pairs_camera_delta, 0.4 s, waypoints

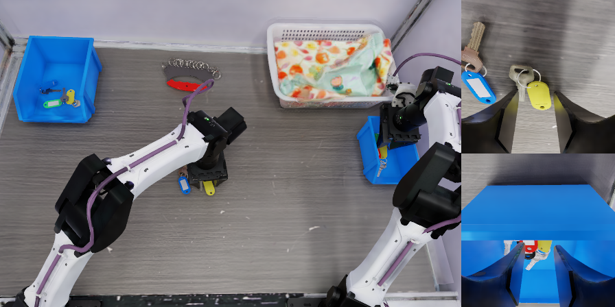R 420 -28 932, -7 20 98, 100 3 7, 33. L -61 71 882, -10 30 95, 98 -13 14, 41. Camera 849, 7 -41 -91

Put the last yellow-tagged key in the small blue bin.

R: position x=-2 y=+2 z=-2 rotation rx=-0.5 ry=-0.4 rz=+0.2 grip=+1 | L: position x=-4 y=+6 z=+8 rotation rx=-0.8 ry=-1.1 rz=+0.5 grip=-11
